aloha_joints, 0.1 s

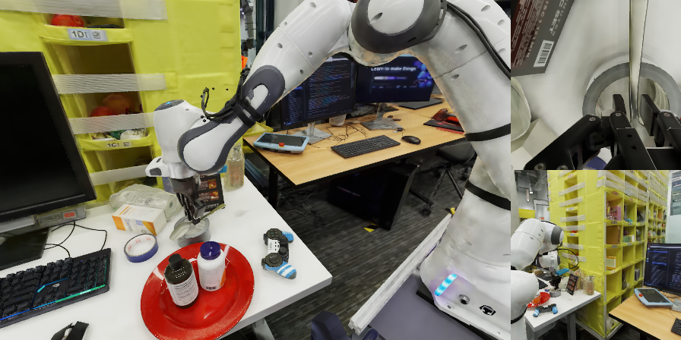R joints 15 41 23 -97 -22 133 -47, 380 -552 64, -4 -1 -100, -10 100 0, 22. Camera 579 -16 533, -55 -68 -49, -78 63 0
[0.265, 0.723, 0.399, -1.686, -0.392, 2.319, -0.828, 0.25]

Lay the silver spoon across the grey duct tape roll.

[0.241, 0.590, 0.450, -1.726, -0.332, 2.227, -0.832, 0.38]
